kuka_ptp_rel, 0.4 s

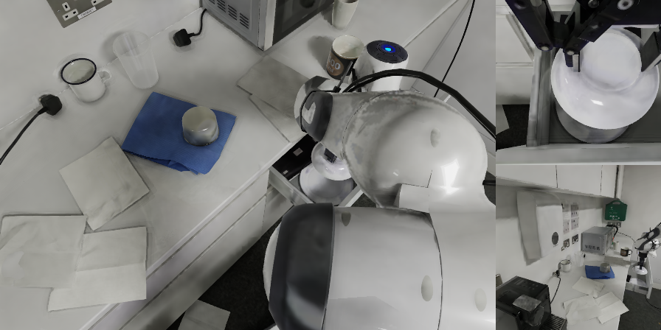R joints -22 16 -20 -121 8 136 -61, 427 -382 -2, -1 0 -100, 26 -97 0, 65. Camera 173 38 741, 40 -23 -89, -49 -87 0

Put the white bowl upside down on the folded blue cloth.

PTP_REL {A1 2.81, A2 -7.08, A3 0.62, A4 2.89, A5 -2.91, A6 -9.19, A7 4.90}
GRIP(25.9)
